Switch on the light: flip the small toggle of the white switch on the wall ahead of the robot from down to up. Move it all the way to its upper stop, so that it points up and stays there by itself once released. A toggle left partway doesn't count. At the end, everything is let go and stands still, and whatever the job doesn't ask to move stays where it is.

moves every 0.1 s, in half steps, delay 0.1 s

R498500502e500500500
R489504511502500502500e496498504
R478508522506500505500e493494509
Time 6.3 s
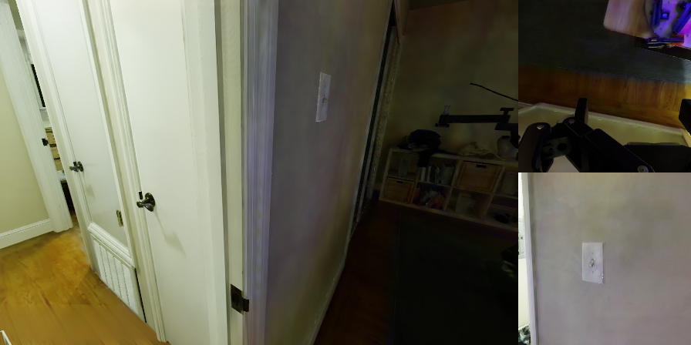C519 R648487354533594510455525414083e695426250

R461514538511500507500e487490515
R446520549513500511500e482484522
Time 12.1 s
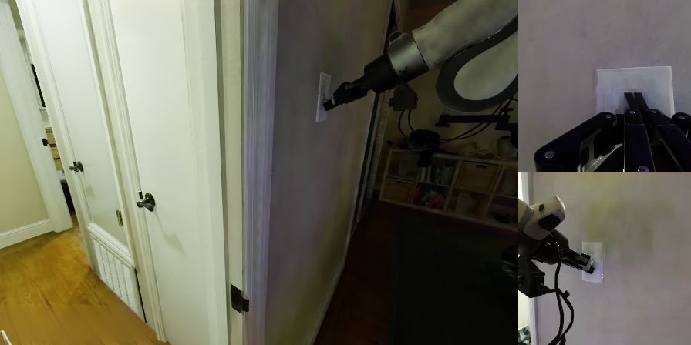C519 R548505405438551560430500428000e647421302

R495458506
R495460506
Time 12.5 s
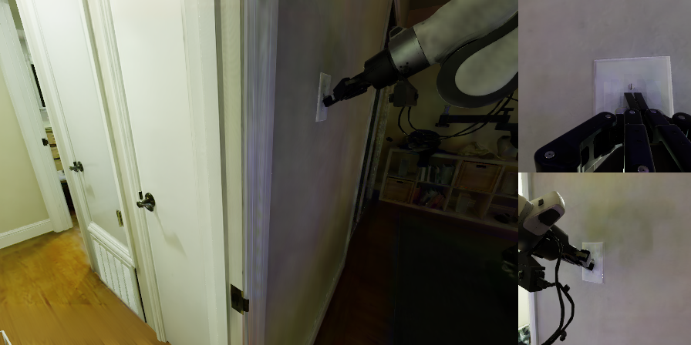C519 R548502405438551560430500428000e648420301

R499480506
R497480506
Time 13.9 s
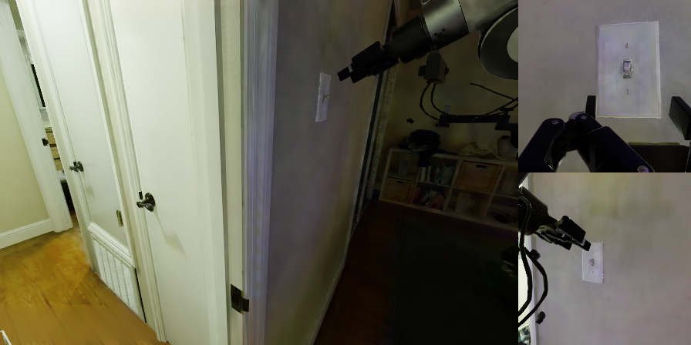C519 R556487398437546562430500428073e660416289

R520556480491500493507
R516554481491500493500
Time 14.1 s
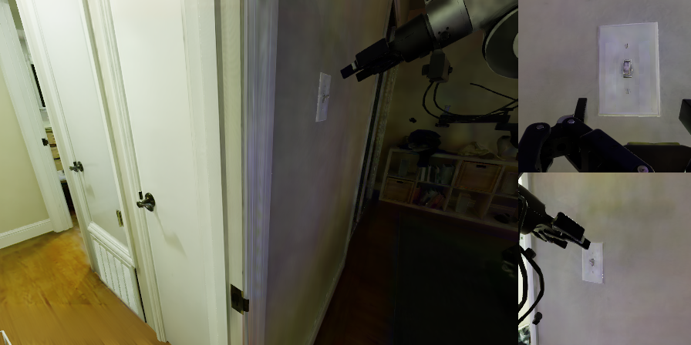C519 R557488398437547562430500428084e660416288

R513544483494500495500
R505528488
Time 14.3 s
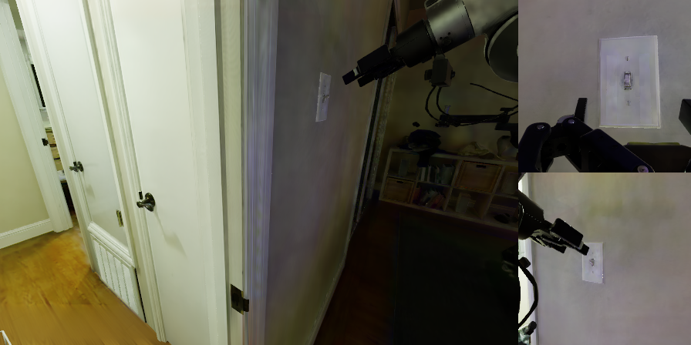C519 R559493396438550561430500429084e660416288

R499512492
hold
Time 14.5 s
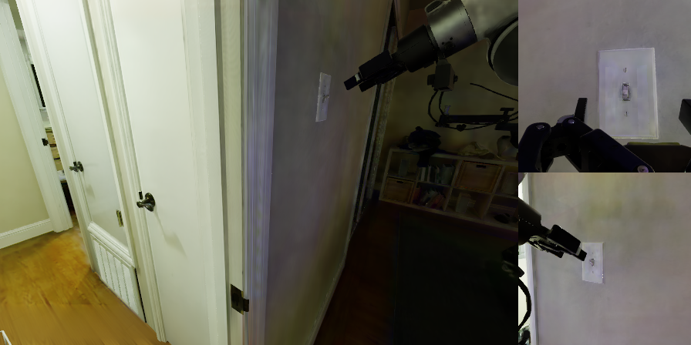C519 R559494395438551560430500428084e660416288

R498496502
R500496504
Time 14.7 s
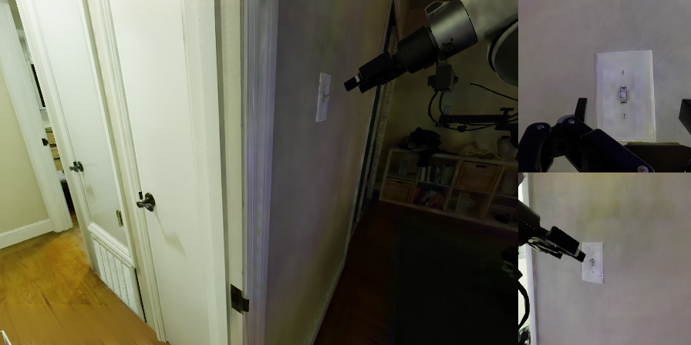C519 R559495395438551560430500428084e660416288

R500496504
R500496504
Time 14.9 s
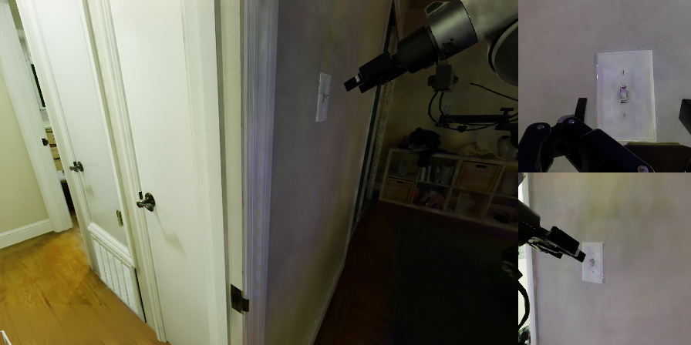C519 R559495395438551560430499429084e660416288

R498496502
R498496502
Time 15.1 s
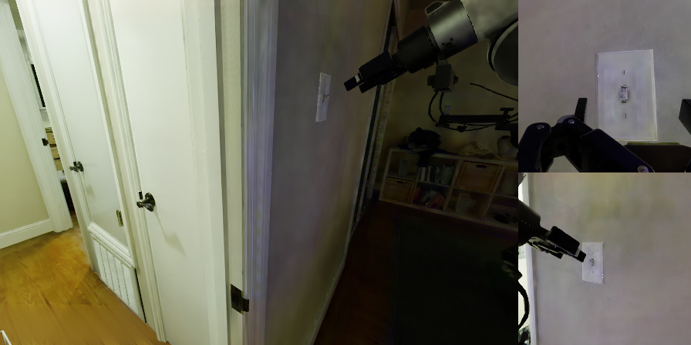C519 R559494395438551560430499429084e660416288

hold
hold
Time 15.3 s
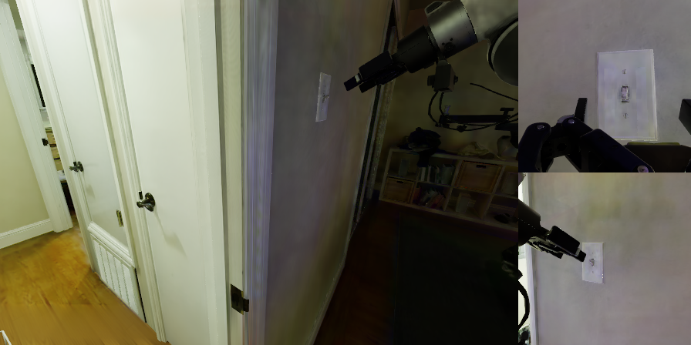C519 R559494395438551560430500429084e660416288

hold
hold
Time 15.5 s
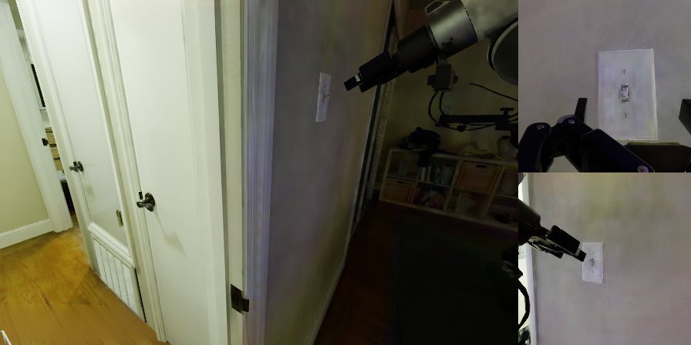C519 R559494395438550560430500429084e660416288

hold
hold
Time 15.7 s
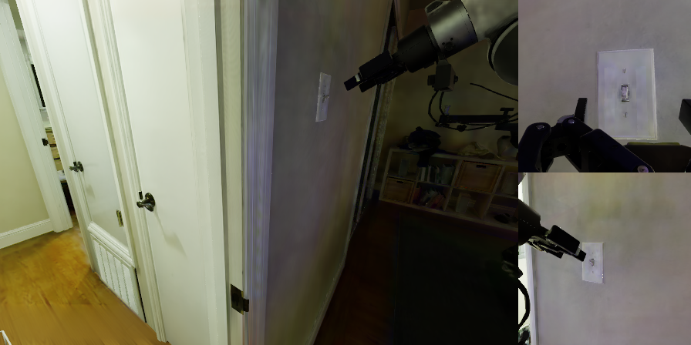C519 R559494395438550560430500428084e660416288

hold
hold
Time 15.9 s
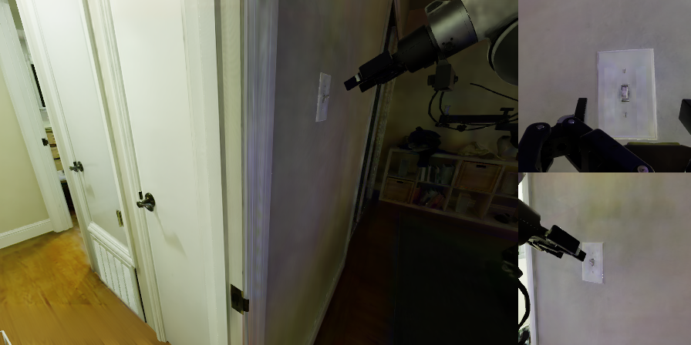C519 R559494395438550560430500428084e660416288

hold
hold
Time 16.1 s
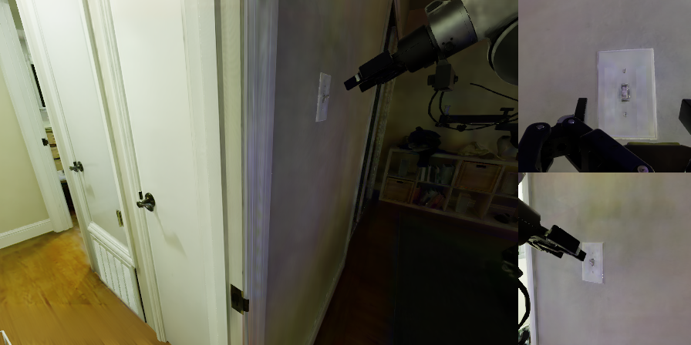C519 R559494395438550560430500428084e660416288

hold
hold
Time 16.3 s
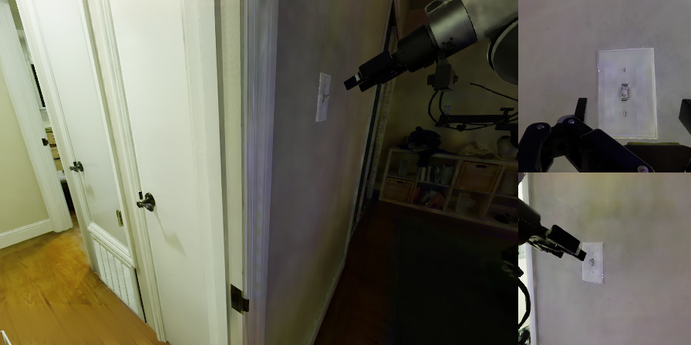C519 R559494395438550560430500428084e660416288

hold
hold
